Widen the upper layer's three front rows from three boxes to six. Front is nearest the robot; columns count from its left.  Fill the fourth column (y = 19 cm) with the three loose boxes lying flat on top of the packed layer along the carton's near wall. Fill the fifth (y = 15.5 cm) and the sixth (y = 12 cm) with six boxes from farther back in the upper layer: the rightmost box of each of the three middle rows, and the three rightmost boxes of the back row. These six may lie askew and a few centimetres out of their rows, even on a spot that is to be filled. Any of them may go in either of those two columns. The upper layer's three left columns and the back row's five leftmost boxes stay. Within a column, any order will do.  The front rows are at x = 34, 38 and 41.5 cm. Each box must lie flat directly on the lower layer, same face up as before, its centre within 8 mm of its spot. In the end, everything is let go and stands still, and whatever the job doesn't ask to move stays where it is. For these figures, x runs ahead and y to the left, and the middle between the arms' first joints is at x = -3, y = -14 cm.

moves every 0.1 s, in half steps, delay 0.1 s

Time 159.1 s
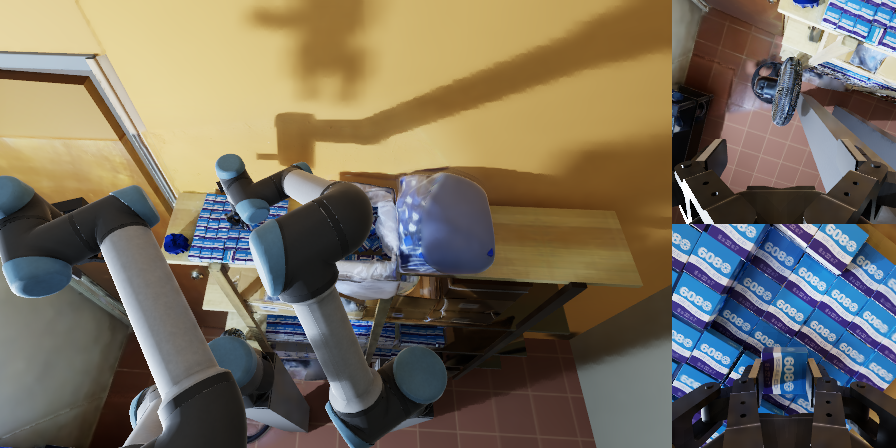C559 R429774412500600500589500546032 L370697337499600502596500527085

R546502469500580500490
R543502472500572500490
R537502476500562500490
R530500481500550500490
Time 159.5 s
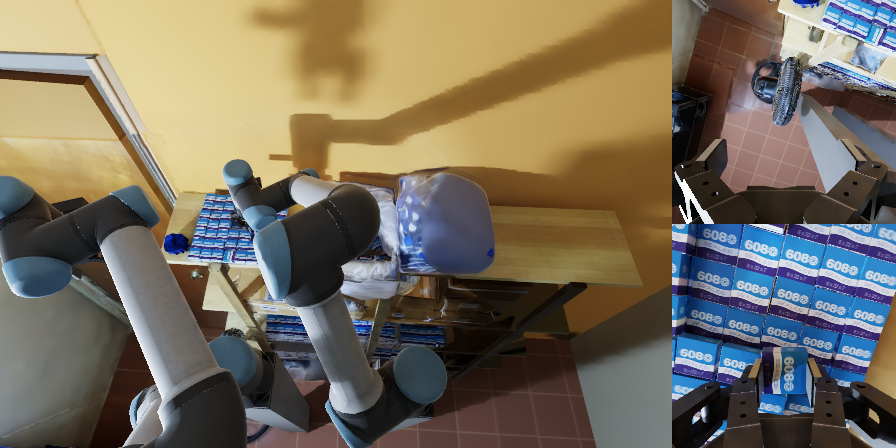C559 R434774408500600500599500514032 L370697337499600502596500527085

R525500487500536500490
R517500493500524500490
R513500498500514500490
R507500501500508500490
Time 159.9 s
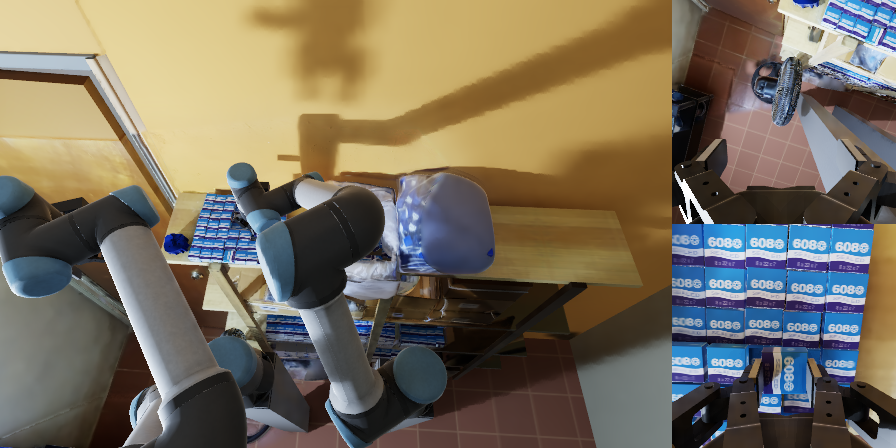C559 R437774405500600500600500497032 L370697337499600502596500527085

R506500502
R505500504
R505500504
R503500503
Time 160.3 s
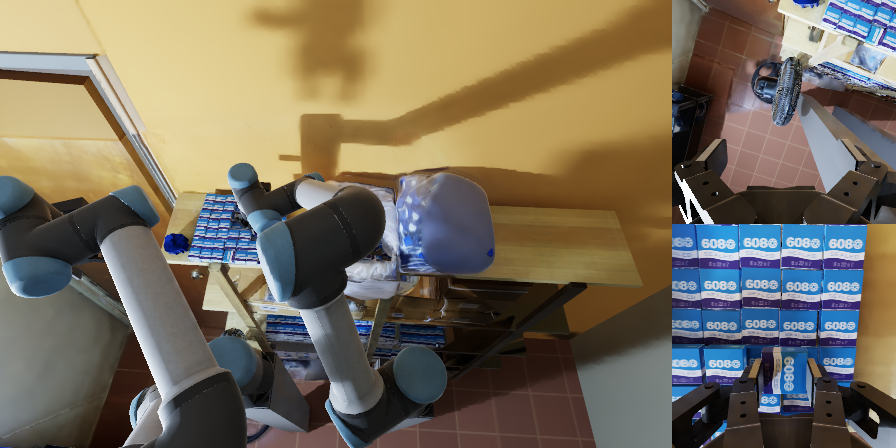C559 R437774405500600500600500495032 L370697337499600502596500527085

hold
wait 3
R498512496
R498534490
R498546487
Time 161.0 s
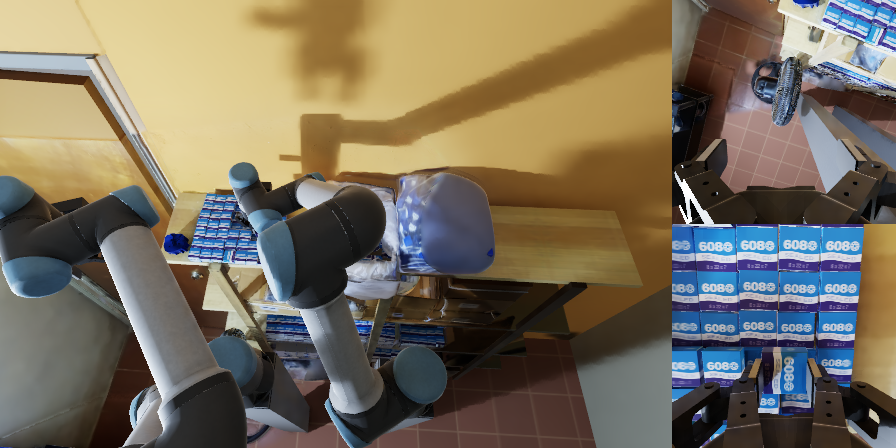C559 R438774406500600500600500494032 L370697337499600502596500527085

R498544487
R496536489
R498526490
R498518493
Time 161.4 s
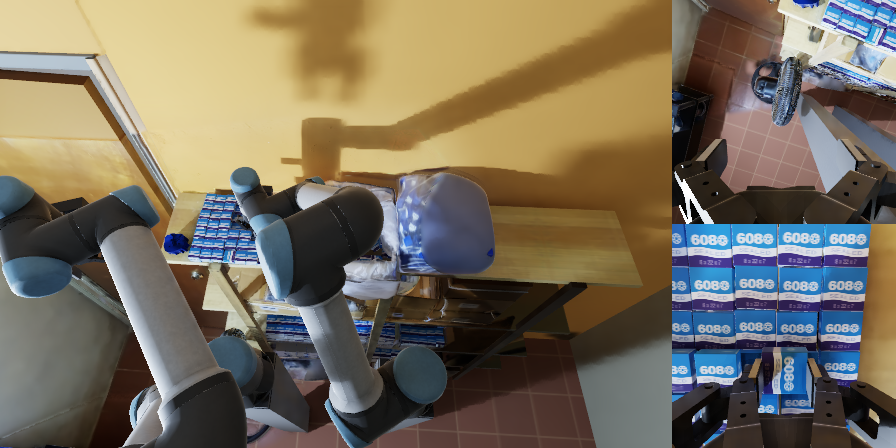C559 R438778405499600501600501494032 L370697337499600502596500527085

R498514493
R498510493
R498510493
R498506496
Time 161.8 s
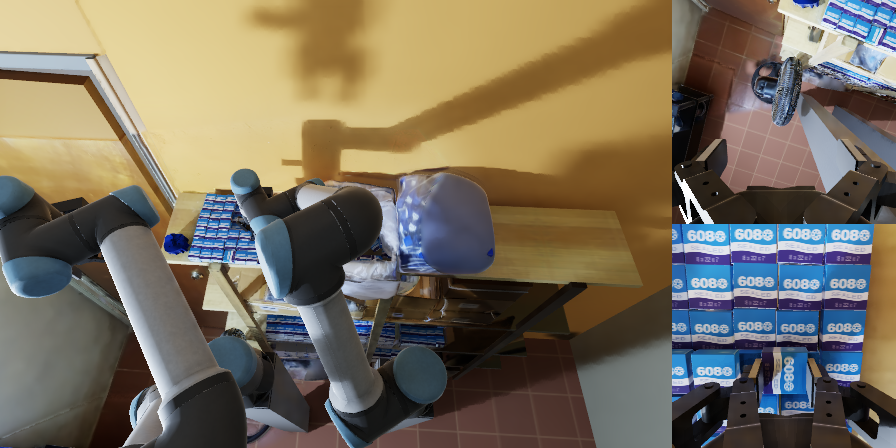C559 R438779405500600501600500494032 L370697337499600502596500527085

R498504496
hold
hold
hold
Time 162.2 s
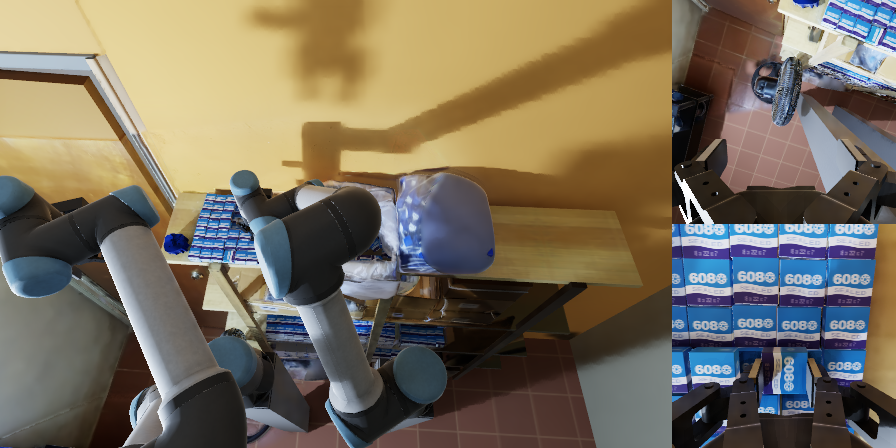C559 R437780404500600500600500495032 L370697337499600502596500527085

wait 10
R500498503500500500517
R500498503500500500517
R500498503500500500517
R500498503500500500517
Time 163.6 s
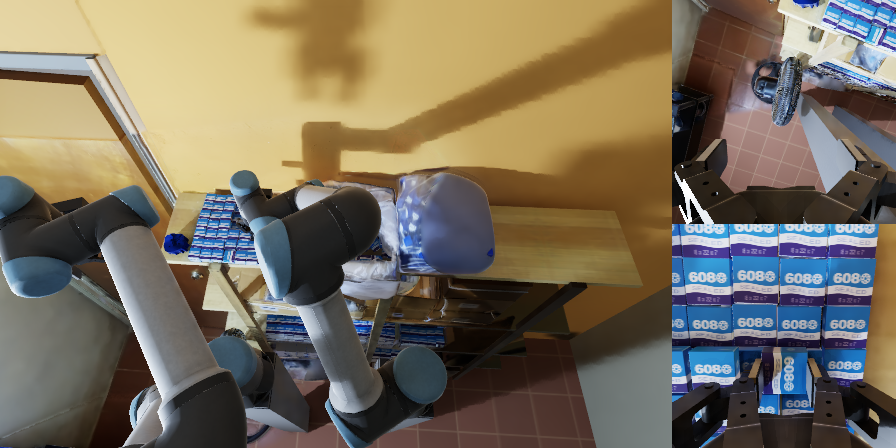C559 R437780404500600500600500495032 L370697337499600502596500527085

R500496503501500511517
R499494502502500525500
R499492502502500537500
R497492500503500545500
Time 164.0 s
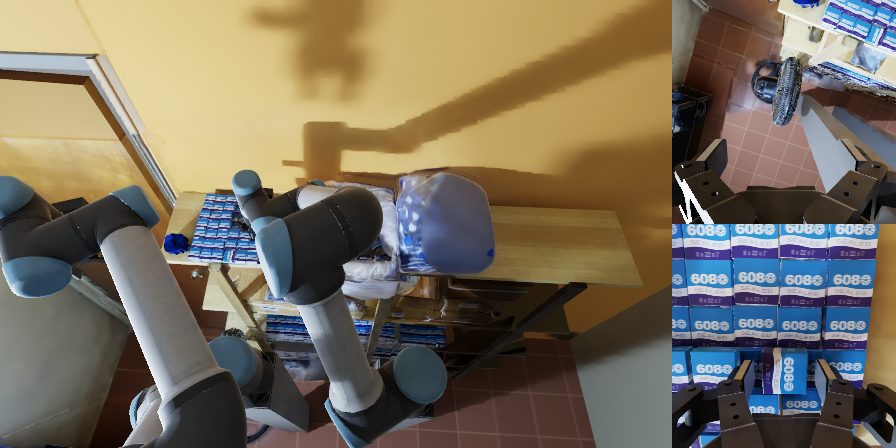C559 R437780404496600500600504495048 L370697337499600502596500527085

R486494501502500537500
R475496502502500525500
R465498501501500514500
R456498502501500508500
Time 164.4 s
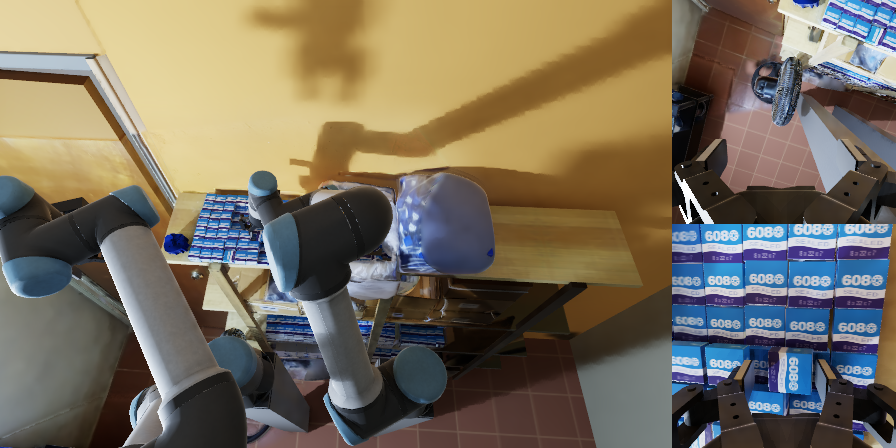C559 R436779405481598501598519495048 L370697337499600502596500527085

R456502502
R463504500
R473506498
R484502497
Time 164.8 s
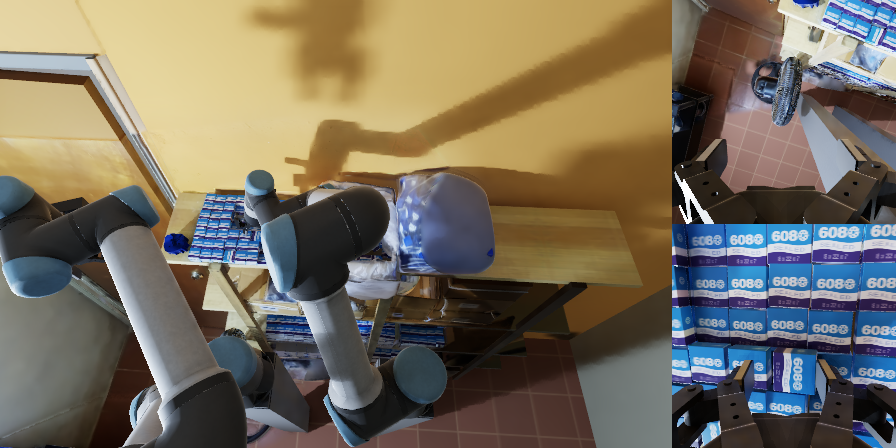C559 R432778405478598502597522495048 L370697337499600502596500527085

R491500495
R497484495
R501468496
R487432470498500487537
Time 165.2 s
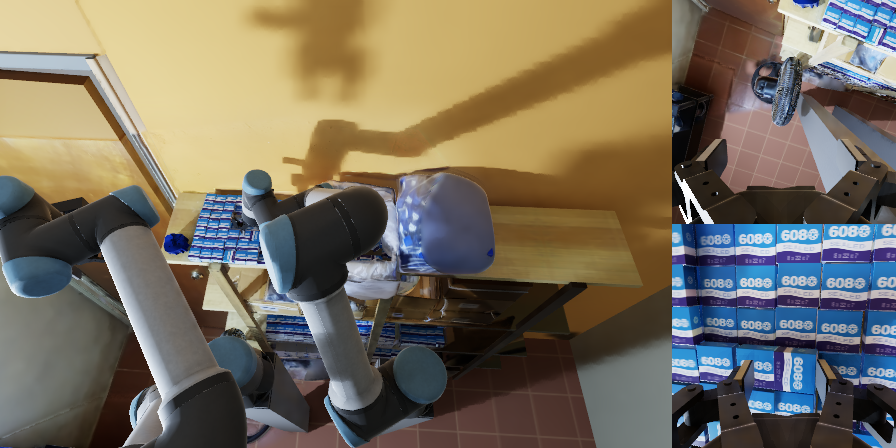C559 R430777405478598501597522495048 L370697337499600502596500527085

R468398445498500475537
R452372421498500463537
R441356403497498455537
R452384421499498465529
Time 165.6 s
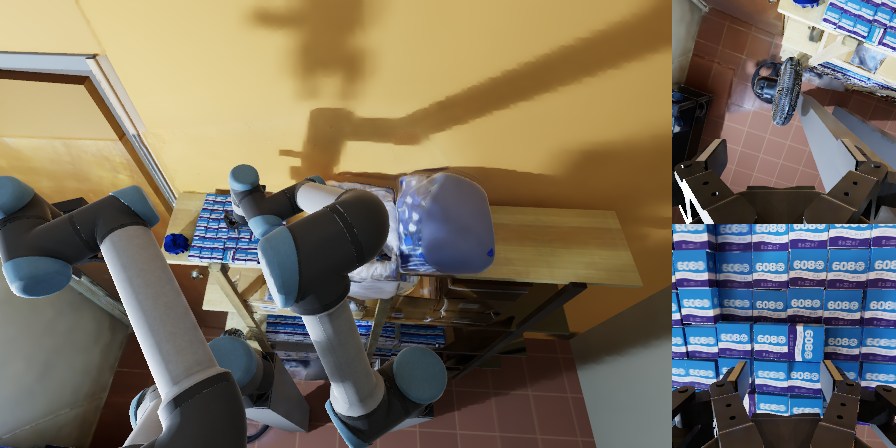C559 R427767400486599500599514494064 L370697337499600502596500527085

R468416443500498473514
R482450466500500484500
R492474482501500493500
R497486492
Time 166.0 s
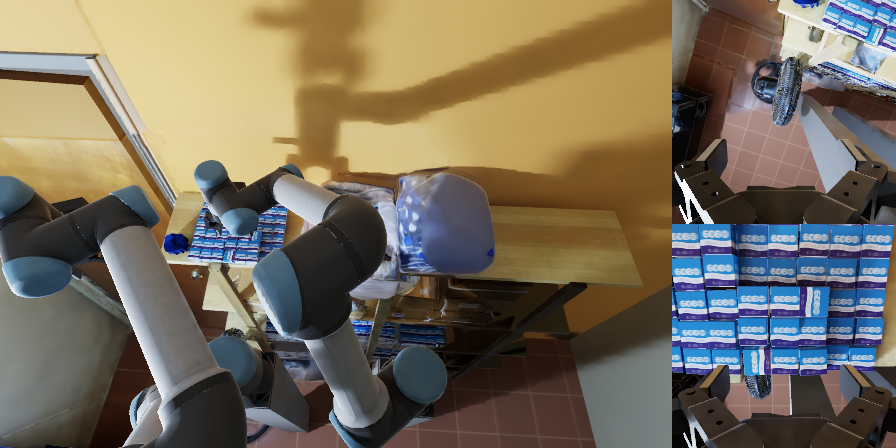C559 R422756392499600499600501495085 L370697337499600502596500527085

R498492496
R500494500
hold
hold
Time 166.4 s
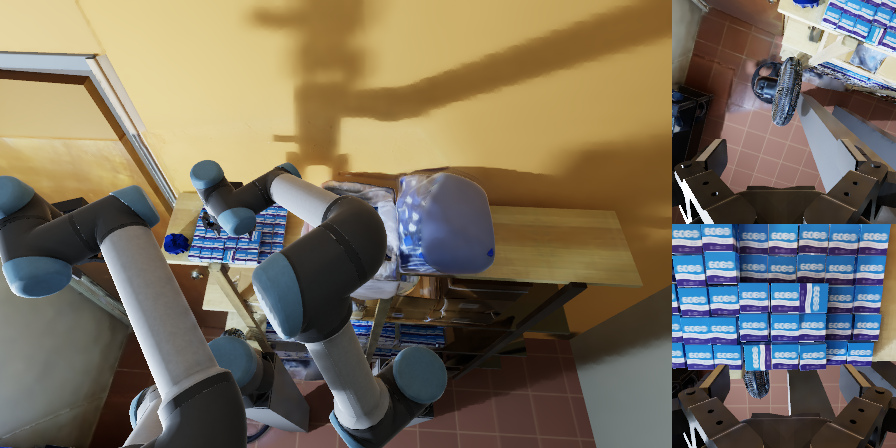C559 R422755391500600500600500495085 L370697337499600502596500527085

hold
hold
hold
hold
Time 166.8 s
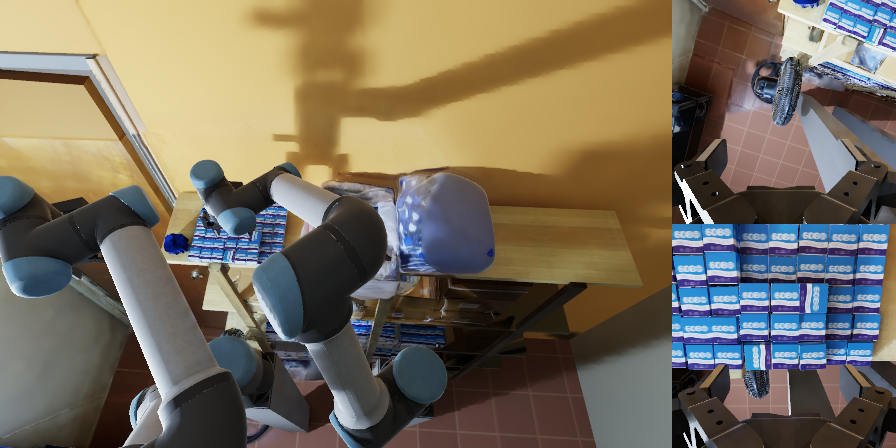C559 R422755391500600500600500495085 L370697337499600502596500527085

hold
hold
hold
hold
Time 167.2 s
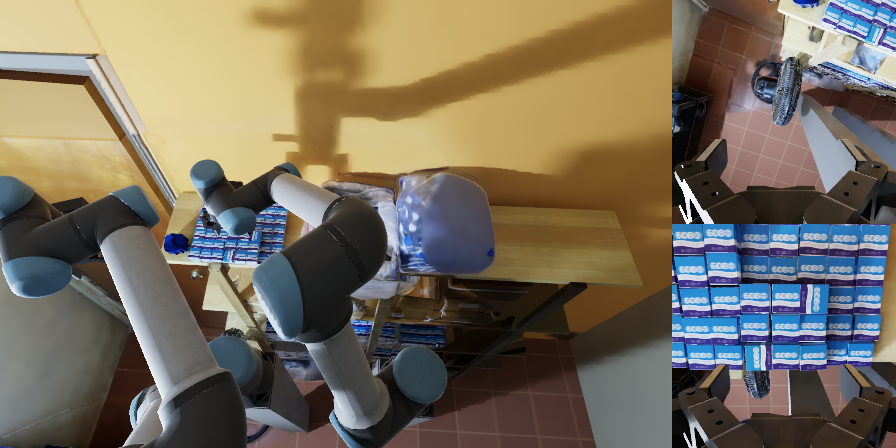C559 R422755392500600500600500495085 L370697337499600502596500527085

hold
hold
R501504498
hold
